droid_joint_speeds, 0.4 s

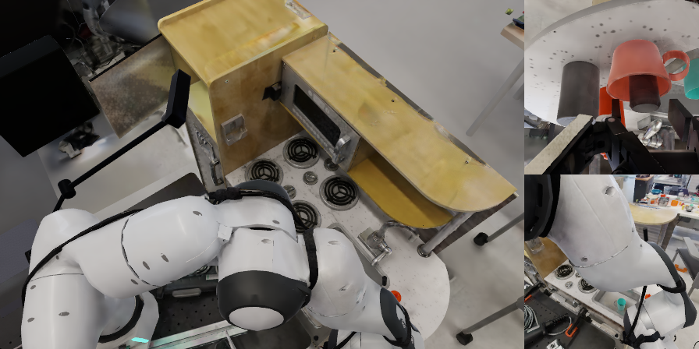R joints -23 58 -19 -105 102 129 -149, 528 -315 60, 61 30 -74, -45 89 0, 49. Camera 181 -303 1152, 27 42 -86, 84 -54 0

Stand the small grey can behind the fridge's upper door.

[-0.02, -0.01, 0.02, 0.00, 0.00, 0.01, 0.00, 1.00]
